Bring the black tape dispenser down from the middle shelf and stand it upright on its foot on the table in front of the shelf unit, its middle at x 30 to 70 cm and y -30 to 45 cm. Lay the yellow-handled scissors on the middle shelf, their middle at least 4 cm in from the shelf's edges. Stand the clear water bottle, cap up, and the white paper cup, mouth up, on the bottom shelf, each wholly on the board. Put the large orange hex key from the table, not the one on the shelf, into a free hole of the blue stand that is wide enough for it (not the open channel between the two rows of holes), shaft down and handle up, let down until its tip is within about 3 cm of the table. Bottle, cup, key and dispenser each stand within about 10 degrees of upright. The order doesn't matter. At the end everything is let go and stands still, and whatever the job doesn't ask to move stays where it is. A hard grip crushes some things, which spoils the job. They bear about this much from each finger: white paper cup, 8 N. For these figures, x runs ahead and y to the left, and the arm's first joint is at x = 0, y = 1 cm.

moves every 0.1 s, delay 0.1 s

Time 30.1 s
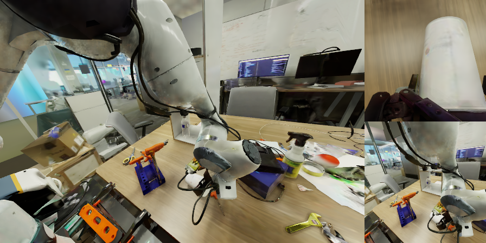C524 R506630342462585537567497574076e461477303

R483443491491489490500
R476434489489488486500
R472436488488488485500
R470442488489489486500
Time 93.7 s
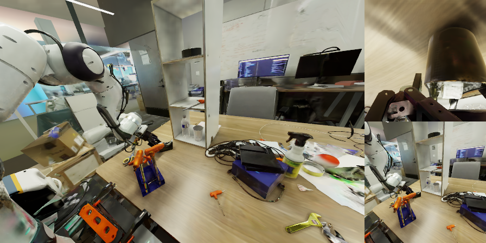C524 R444630425564577506485505599073e407489346

R506506495500500496500
R503501497500500497500
R501497498
R501495499
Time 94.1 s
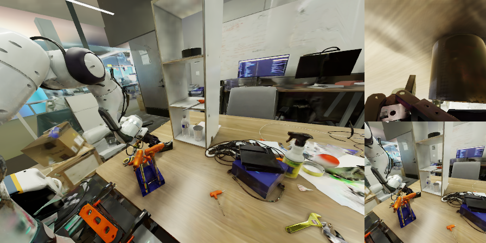C524 R446633424566575507485505599082e406492347

R501495499
R501496498
R500497498
R500497498
R499497498
R499498497
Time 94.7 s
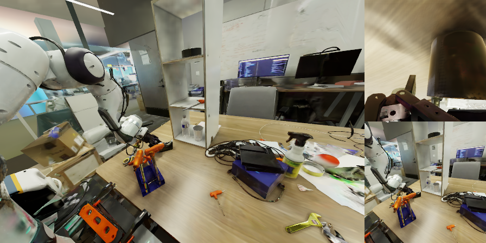C524 R446632425567574507485505599082e406492347

R499498497
R499499496
R499500496
R499500496
